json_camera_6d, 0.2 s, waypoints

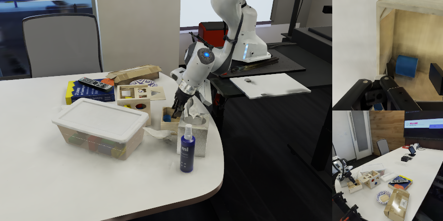R 37 6 1385, -30 60 74, -3 77 -64, 49. Camera 786, 1 -86 -52
{"arm": {"position": [0.037, 0.006, 1.385], "rotation": [0.952, 0.216, 0.216, -0.031, 0.771, -0.636], "gripper": 0.049}}

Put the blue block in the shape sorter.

{"arm": {"position": [0.021, 0.022, 1.402], "rotation": [0.942, 0.251, 0.224, -0.050, 0.763, -0.644], "gripper": 0.049}}
